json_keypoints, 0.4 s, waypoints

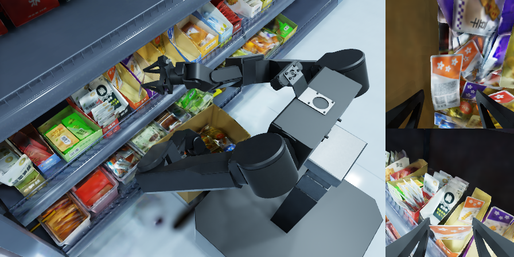R 505 143 717, 79 58 -18, 61 -76 23, 56. L 283 79 290, -36 -7 -93, 93 -7 -36, 69. Camera -86 559 1455, 38 -42 -83, -74 -67 0
{"right": {"points": [409.8, 72.6, 738.5, 481.4, 171.5, 708.0, 528.0, 113.8, 725.1]}, "left": {"points": [326.3, 87.8, 401.9, 324.2, 76.0, 274.6, 241.7, 82.4, 306.1]}}

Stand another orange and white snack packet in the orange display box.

{"right": {"points": [537.1, 83.6, 745.7, 601.6, 177.8, 694.1, 647.1, 122.2, 699.8]}, "left": {"points": [326.3, 87.8, 402.0, 324.0, 76.0, 274.7, 241.8, 82.4, 306.1]}}
